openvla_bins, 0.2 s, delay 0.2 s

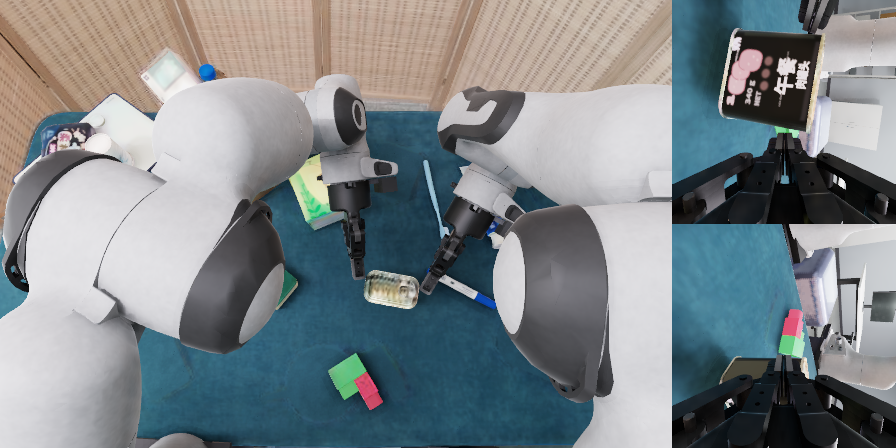R 165 103 759, -47 87 16, -26 4 -96, 1. L 39 80 776, 12 99 9, 7 9 -99, 1. Camera 847, 0 -36 -93

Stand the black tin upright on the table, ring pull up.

128 128 128 127 128 128 0 128 128 128 127 129 129 1
